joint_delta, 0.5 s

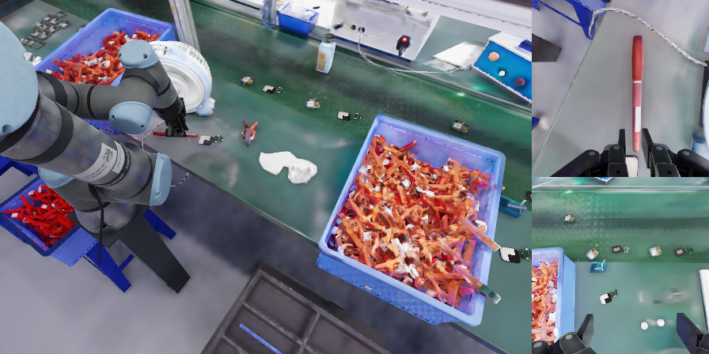R joints -72 -54 -112 -78 82 15, 373 -535 409, 46 0 -89, 2 -100 1, 88. L joints -62 -68 -158 -32 87 -90, 304 475 37, 21 6 -98, 87 45 21, 21. Camera -88 -82 698, 48 30 -82, 54 -84 0

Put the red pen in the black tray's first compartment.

L491448500552502491501
